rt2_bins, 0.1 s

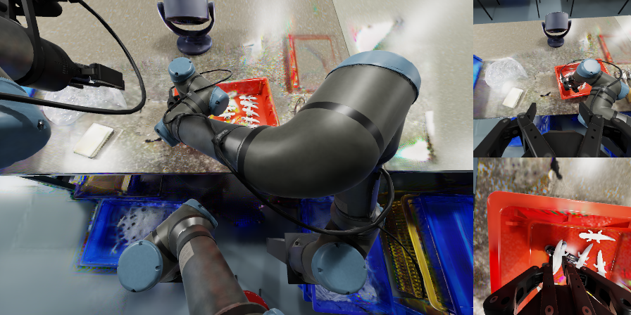R 522 166 39, 3 0 -100, 97 24 3, 22. L 381 306 428, 50 -1 -86, -3 -100 -1, 88. Camera 80 6 753, 37 1 -93, 1 -100 0

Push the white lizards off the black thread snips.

0 128 128 133 128 130 128 255 128 128 128 128 128 128 0
